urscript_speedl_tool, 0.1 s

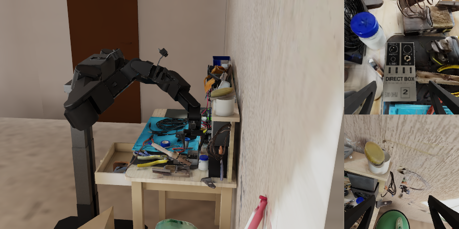R 14 404 1506, 93 36 -9, 1 -27 -96, 79. L 103 832 1779, -9 78 -63, -99 -2 11, 78. Camera 892, 0 34 94, 100 0 0

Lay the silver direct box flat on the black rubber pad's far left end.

speedl(in_tool([0.000, 0.000, 0.000, 0.00, 0.00, 0.00]), a=5) # right
rq_move(52) # right
speedl(in_tool([0.060, 0.015, -0.162, 0.00, 0.00, 0.03]), a=5) # left
rq_move(56) # left
